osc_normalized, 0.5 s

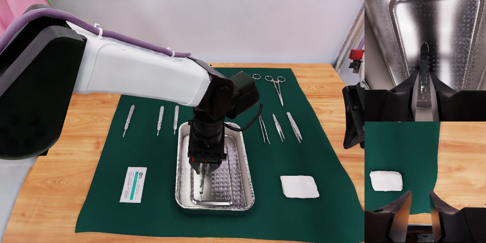R 254 -350 119, 36 1 -93, 1 -100 -1, 28. L 253 -47 19, 24 -1 -97, -10 -100 -1, 18. Camera -69 -10 494, 71 2 -70, 2 -100 -1

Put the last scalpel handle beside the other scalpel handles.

[0.000, 0.000, 0.000, 0.000, 0.000, 0.000, 0.34, -0.001, 0.001, 0.010, 0.006, 0.003, 0.005, 1.00]
